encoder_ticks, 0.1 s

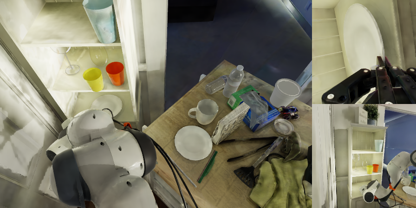R joints 5 54 21 -96 -118 126 49, 735 184 36, 78 -39 -49, -44 21 -87, 5. Camera 135 -20 922, 58 -9 -81, -16 -99 0
2108,2667,2290,960,708,3481,2608,5

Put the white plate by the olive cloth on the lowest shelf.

2110,2696,2283,987,682,3495,2618,0
